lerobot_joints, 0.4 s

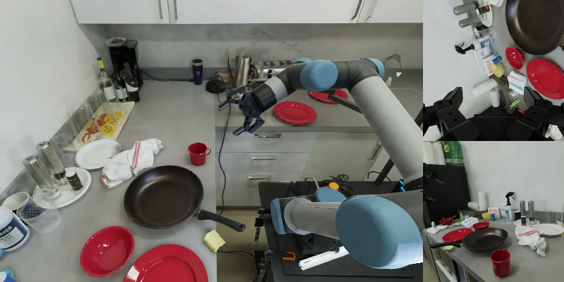R joints -260 -127 109 -47 -29 -3, 371 -96 395, 83 35 -44, -53 23 -81, 85. Camera 408 510 801, 2 -78 -62, -100 -2 0
{"j1.pos": -260.4, "j2.pos": -127.3, "j3.pos": 109.0, "j4.pos": -47.2, "j5.pos": -29.0, "j6.pos": -2.7, "grip.pos": 100}

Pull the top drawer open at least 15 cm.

{"j1.pos": -267.0, "j2.pos": -132.9, "j3.pos": 116.9, "j4.pos": -38.5, "j5.pos": -8.5, "j6.pos": -11.3, "grip.pos": 100}
